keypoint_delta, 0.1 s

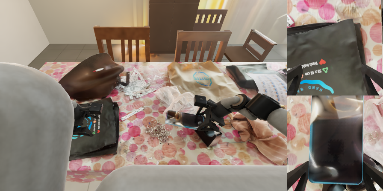R 243 519 352, -49 87 8, 20 2 98, 77. L -220 539 342, 42 91 -1, -2 -1 -100, 88. Base. Camera 657, 0 71 70, 100 0 0

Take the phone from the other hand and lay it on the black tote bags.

R472502497506501520493499476 L520498502513493494517492503 B500500500
